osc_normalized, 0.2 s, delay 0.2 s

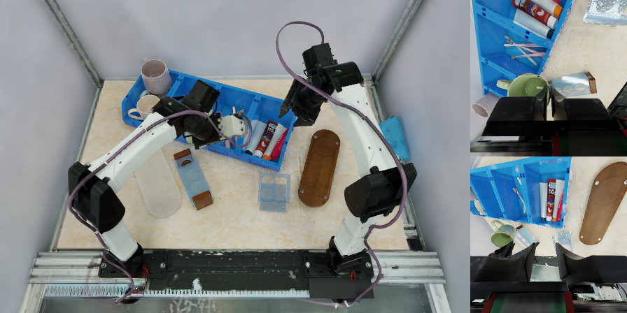R 363 -162 259, 40 23 -89, -33 -87 -37, 47. L 329 68 192, 28 -38 -88, -96 -10 -26, 7. Camera -159 -26 964, 49 2 -87, 0 -100 -3

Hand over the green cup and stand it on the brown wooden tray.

[0.031, 0.153, -0.030, 0.078, 0.048, 0.015, -0.08, -0.057, -0.079, -0.015, 0.036, -0.002, -0.123, 1.00]
